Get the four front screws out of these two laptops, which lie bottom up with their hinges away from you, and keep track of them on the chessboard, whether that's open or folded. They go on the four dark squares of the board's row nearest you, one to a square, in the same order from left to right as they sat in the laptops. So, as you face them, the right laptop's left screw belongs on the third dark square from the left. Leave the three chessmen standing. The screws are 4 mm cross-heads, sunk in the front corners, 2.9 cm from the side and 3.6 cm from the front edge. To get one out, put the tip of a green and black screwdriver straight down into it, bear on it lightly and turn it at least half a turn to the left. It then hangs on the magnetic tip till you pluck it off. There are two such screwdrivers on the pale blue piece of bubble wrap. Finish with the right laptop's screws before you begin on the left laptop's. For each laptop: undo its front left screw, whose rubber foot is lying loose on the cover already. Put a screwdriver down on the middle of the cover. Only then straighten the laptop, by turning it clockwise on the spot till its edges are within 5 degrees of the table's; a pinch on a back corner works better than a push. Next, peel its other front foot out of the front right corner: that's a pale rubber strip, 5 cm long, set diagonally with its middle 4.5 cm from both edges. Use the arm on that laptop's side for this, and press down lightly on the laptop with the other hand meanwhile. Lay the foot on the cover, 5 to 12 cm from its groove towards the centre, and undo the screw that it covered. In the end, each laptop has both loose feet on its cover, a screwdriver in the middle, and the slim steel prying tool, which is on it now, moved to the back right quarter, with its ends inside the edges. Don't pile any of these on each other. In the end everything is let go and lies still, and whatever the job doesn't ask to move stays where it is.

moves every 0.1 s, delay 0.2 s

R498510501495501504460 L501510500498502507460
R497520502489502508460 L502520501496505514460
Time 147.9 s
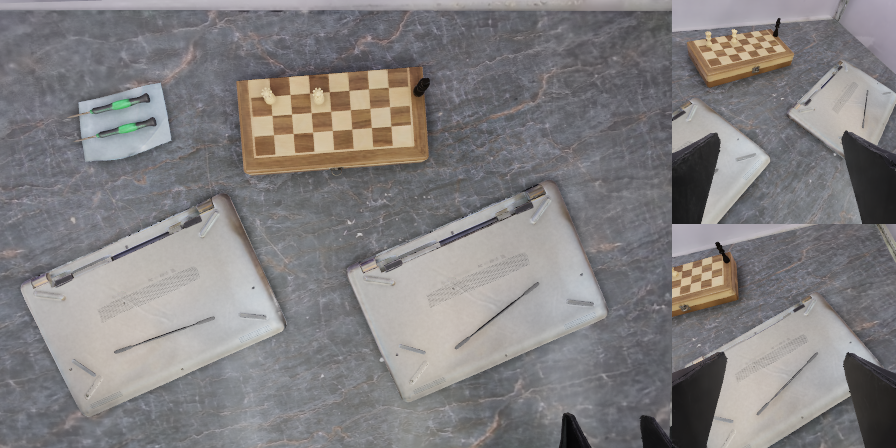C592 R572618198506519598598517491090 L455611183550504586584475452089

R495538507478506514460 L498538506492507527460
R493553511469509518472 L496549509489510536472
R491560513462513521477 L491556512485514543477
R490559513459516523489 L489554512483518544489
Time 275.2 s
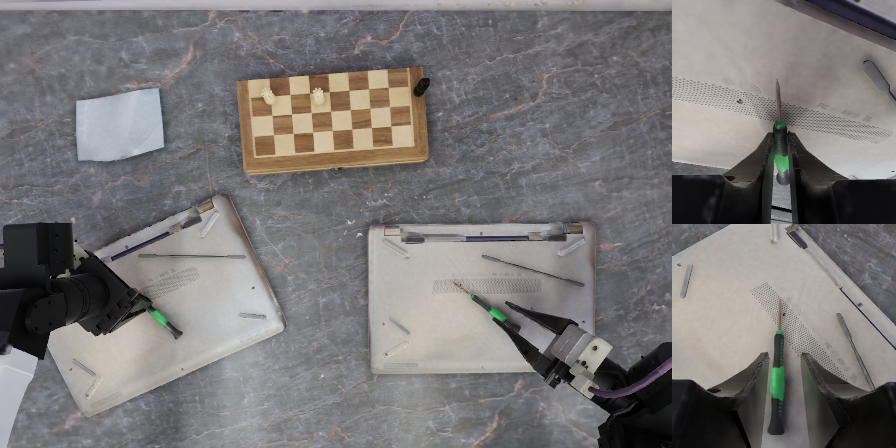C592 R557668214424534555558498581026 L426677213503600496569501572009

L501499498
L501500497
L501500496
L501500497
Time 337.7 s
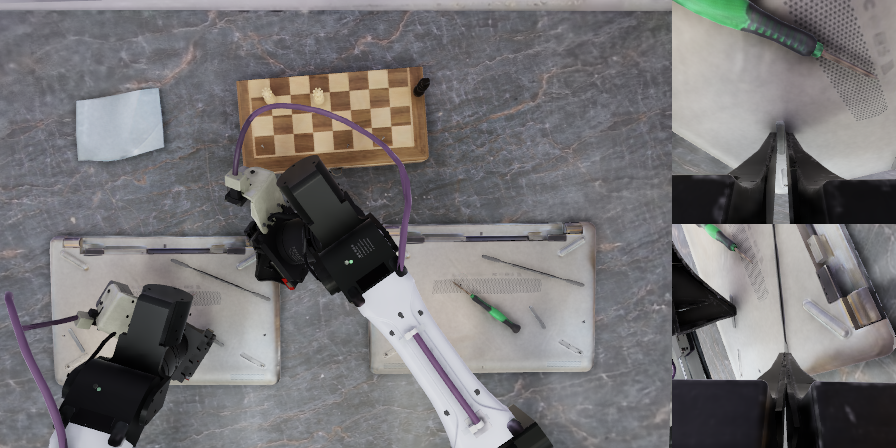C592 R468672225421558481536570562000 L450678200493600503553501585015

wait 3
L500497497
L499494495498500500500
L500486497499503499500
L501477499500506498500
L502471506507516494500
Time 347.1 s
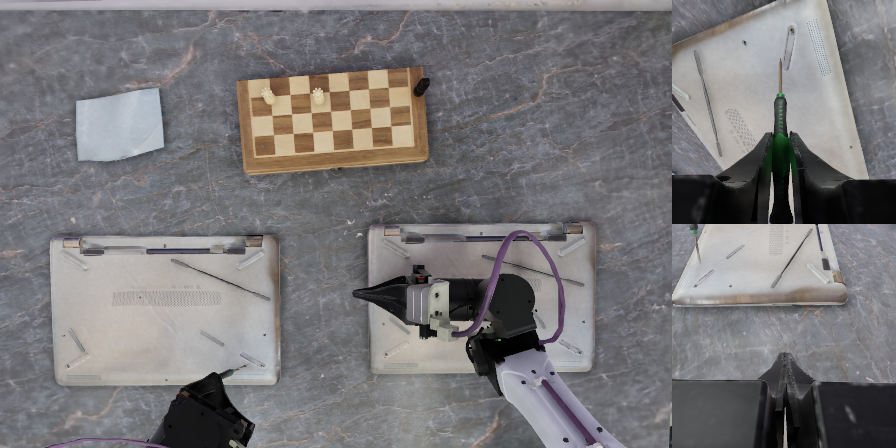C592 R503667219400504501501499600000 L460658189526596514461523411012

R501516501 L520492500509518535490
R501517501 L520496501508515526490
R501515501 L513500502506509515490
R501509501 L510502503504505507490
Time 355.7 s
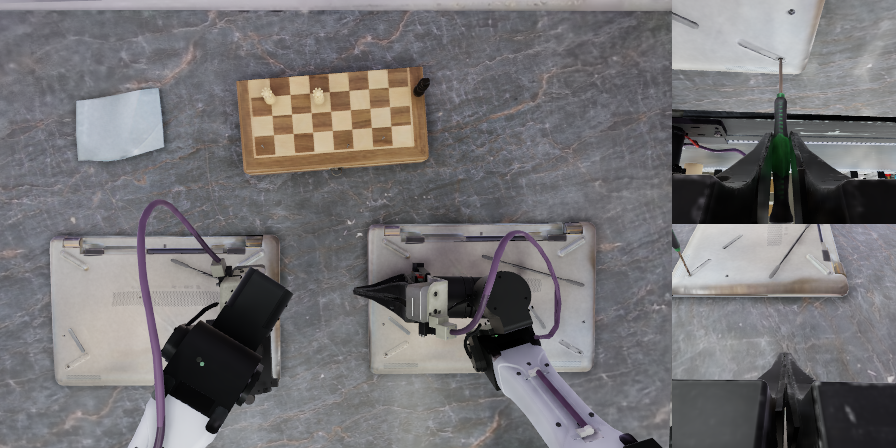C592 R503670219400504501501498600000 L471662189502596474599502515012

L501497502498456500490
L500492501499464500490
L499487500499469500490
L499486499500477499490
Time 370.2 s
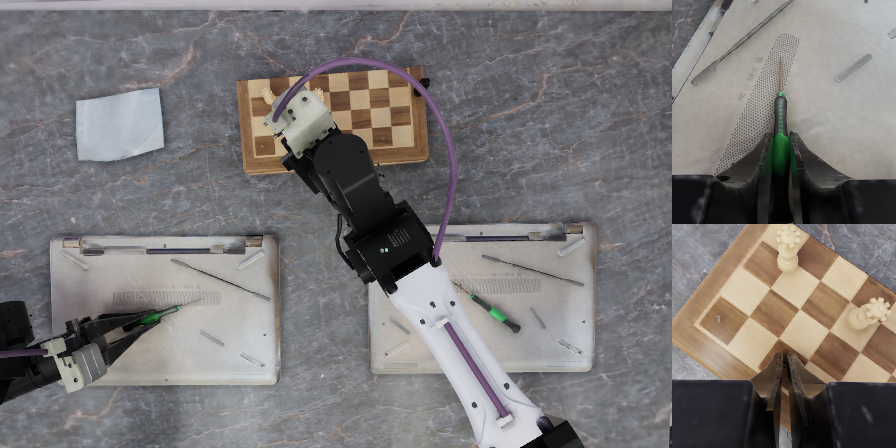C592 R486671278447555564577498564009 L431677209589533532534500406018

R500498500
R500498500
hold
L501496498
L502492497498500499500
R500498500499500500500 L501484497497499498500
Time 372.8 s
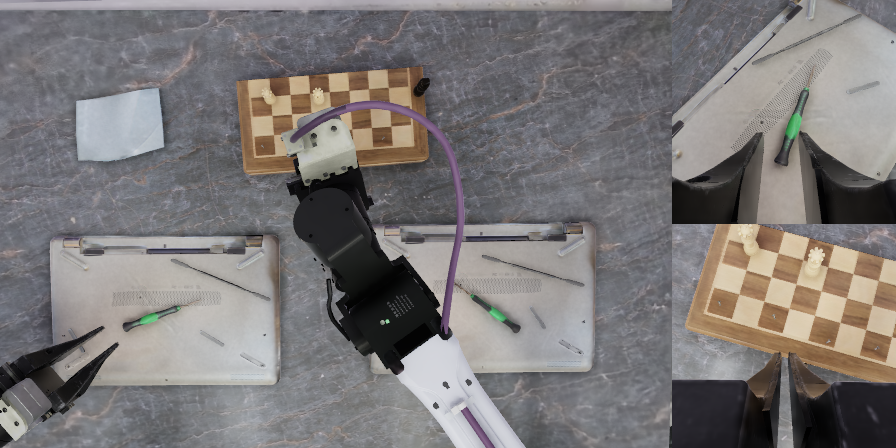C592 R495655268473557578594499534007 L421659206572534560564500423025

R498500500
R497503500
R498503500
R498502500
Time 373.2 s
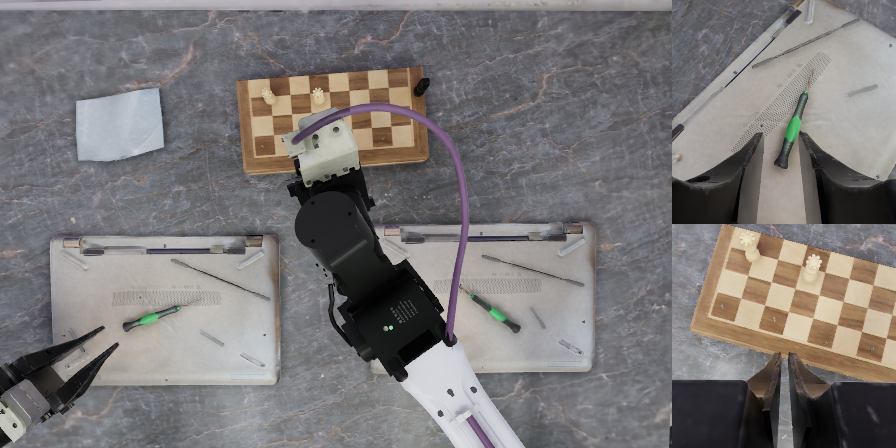C592 R495652268472555579594499534007 L421659206572533561564500423025

R499502501
R499502501
R500502501
R500502501
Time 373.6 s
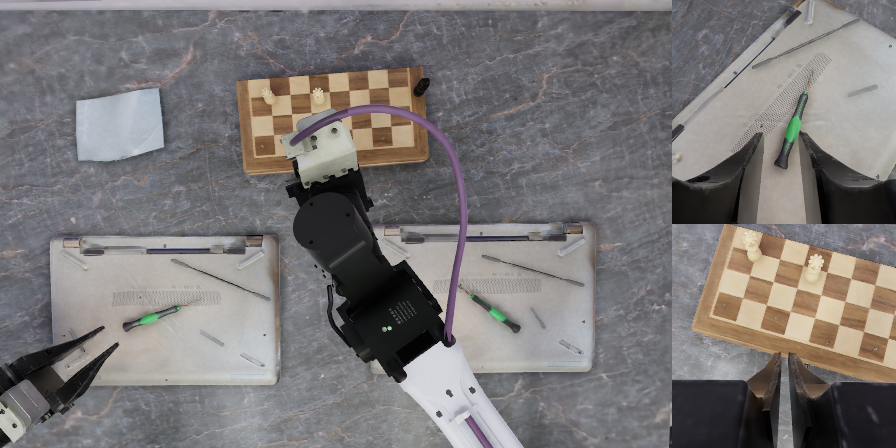C592 R494652268472555579594499534007 L421659206573533561564500423025

R500502501
R500502500
R500503500
R500503500
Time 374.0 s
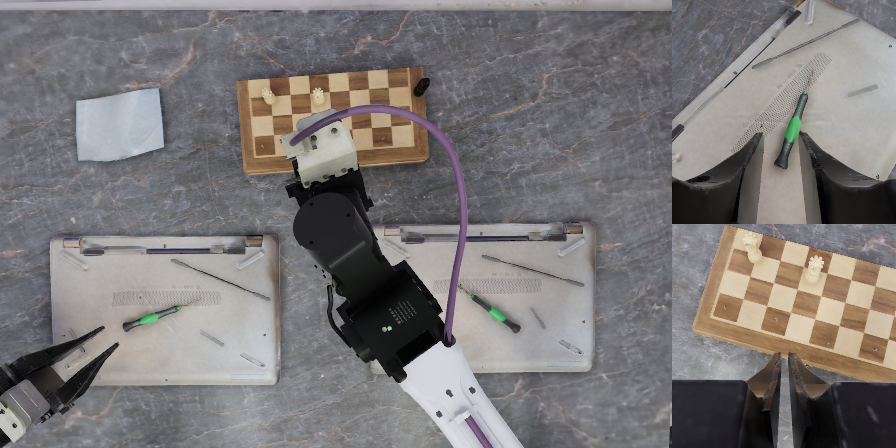C592 R494652268472555579594499534007 L421659206573533561564500423026

R500503500
R500502500
R500503500
R500502500
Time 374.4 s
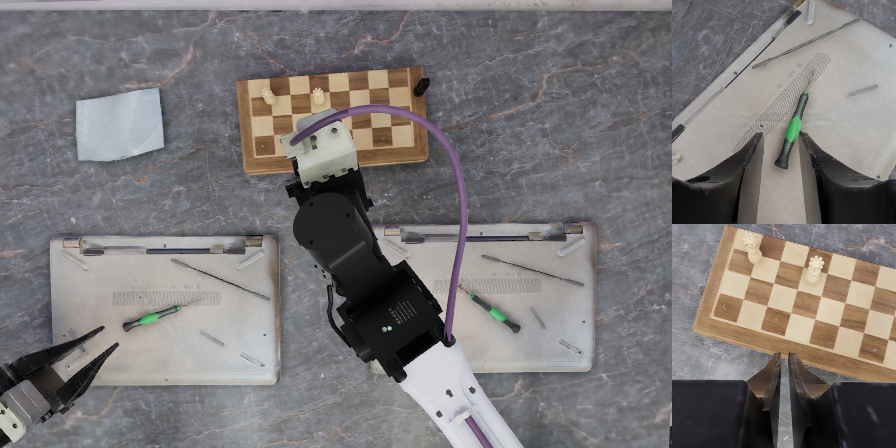C592 R494652268472555579594499534007 L421659206573533561564500423026

R500502500
R500502500
R500502500
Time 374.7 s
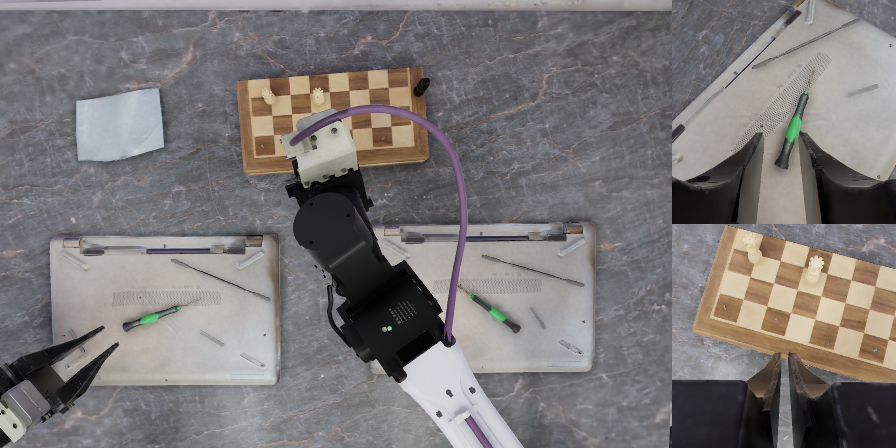C592 R494652268472555579594499534007 L421659206573533561564500423025

R500502500
R500502500
done
